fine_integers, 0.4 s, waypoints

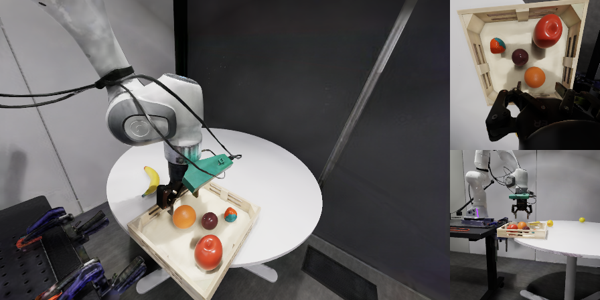R 428 -153 94, 0 0 -100, -100 4 0, 84. Camera 194 -423 476, 74 48 -47, 59 -80 11
42790,-15266,9372,-21806,22615,-32,8380

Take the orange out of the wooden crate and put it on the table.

43131,-15353,4755,-21951,22426,87,8380
